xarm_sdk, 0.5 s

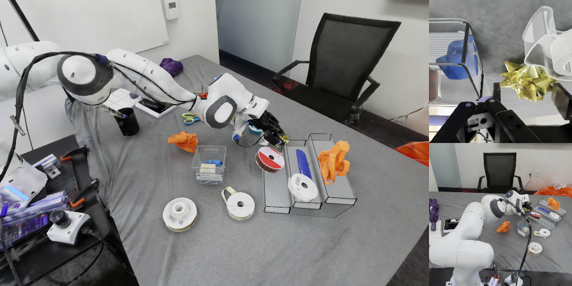R 837 -352 28, 48 -51 -71, 72 69 -1, 61. Camera 301 -730 599, 38 63 -68, 81 -58 -8
arm.set_servo_cartesian([837.0, -351.8, 28.5, -179.2, 44.7, 134.1])
arm.set_gripper_position(591)

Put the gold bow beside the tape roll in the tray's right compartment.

arm.set_servo_cartesian([838.6, -349.2, 28.8, -179.1, 44.8, 133.3])
arm.set_gripper_position(588)
